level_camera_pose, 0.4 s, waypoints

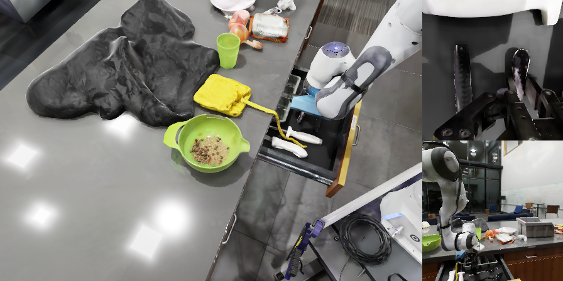R 351 853 634, 3 100 9, -91 -1 41, 16. Camera 763, -1 86 52, 100 1 0
R588713408503600509409499541016

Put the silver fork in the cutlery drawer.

R588716411505599509409500541000
